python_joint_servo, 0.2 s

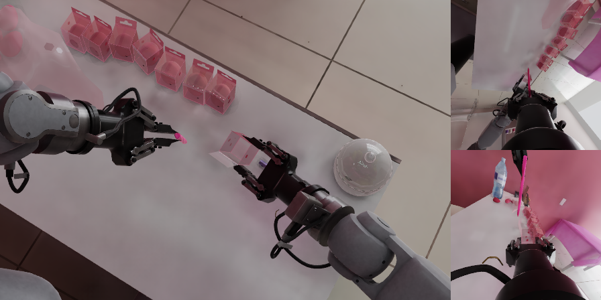R joints 18 43 -70 117 45 -12 -7, 418 123 83, 26 85 -45, 91 -7 41, 42. L joints 27 41 -12 -137 92 -25 -34, 336 189 247, 49 -43 -76, 84 47 27, 7. Camera 112 -31 1112, 27 16 -95, 51 -86 0
right.servo_j([0.308, 0.742, -1.229, 2.036, 0.785, -0.205, -0.116])
right.gripper.move(0.042)
left.servo_j([0.469, 0.721, -0.209, -2.399, 1.602, -0.431, -0.593])
left.gripper.move(0.007)

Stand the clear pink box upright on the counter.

right.servo_j([0.159, 0.724, -1.174, 2.038, 1.031, -0.171, 0.001])
right.gripper.move(0.039)
left.servo_j([0.680, 0.708, -0.422, -2.320, 1.510, -0.518, -0.547])
left.gripper.move(0.000)
